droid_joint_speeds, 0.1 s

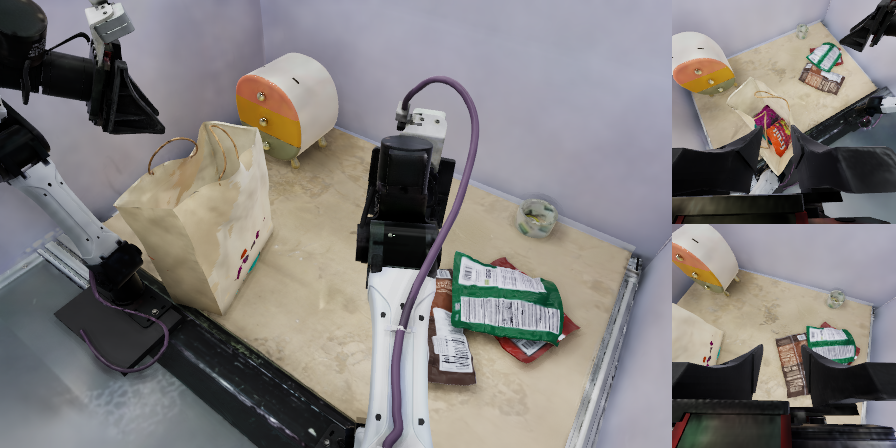R joints 29 57 69 -32 9 4, 293 -166 343, 88 32 -36, 34 -94 0, 61. L joints -82 60 114 -93 -46 -31, 129 194 438, 78 -43 -45, -48 -88 2, 43. Camera -184 -364 819, 56 39 -73, 58 -82 0

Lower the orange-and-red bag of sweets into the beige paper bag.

[0.00, 0.00, 0.00, 0.00, 0.00, 0.00, 0.32, 0.17, 0.05, 0.23, 0.01, 0.18, 0.11, 0.31]
